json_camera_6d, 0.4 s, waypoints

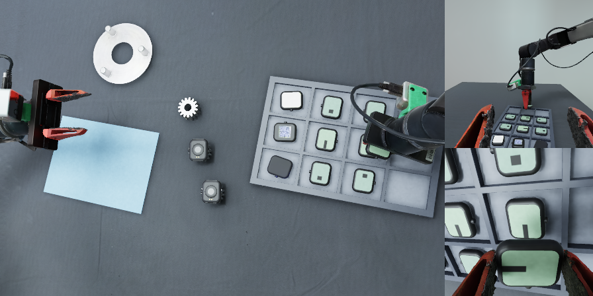R 271 -1 751, -5 15 99, 95 33 0, 43. L -220 -55 685, 89 -4 -45, -3 99 -15, 53. Camera 852, -21 -15 -97
{"right": {"position": [0.271, -0.001, 0.751], "rotation": [0.323, -0.934, 0.156, 0.945, 0.326, -0.005], "gripper": 0.043}, "left": {"position": [-0.220, -0.055, 0.685], "rotation": [-0.453, -0.150, -0.879, -0.032, 0.988, -0.152], "gripper": 0.053}}

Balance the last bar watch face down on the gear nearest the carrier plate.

{"right": {"position": [0.149, -0.019, 0.721], "rotation": [0.194, -0.952, 0.236, 0.836, 0.286, 0.468], "gripper": 0.030}, "left": {"position": [-0.217, -0.054, 0.685], "rotation": [-0.451, -0.152, -0.879, -0.031, 0.987, -0.154], "gripper": 0.054}}
